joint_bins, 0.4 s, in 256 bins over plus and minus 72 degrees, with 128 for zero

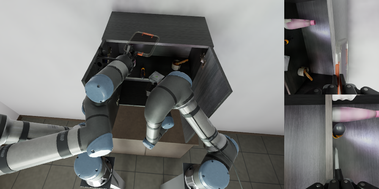R joints -36 -145 -127 92 51 -90, 563 -19 353, 97 26 0, 0 0 100, 2. L joints 20 -132 131 -150 -39 -114, 426 107 729, 92 -26 -31, 30 -8 95, 8. Camera -104 45 1180, 57 2 -82, 7 -100 2

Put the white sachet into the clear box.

152 128 108 133 105 132 0 128 128 128 128 128 128 1
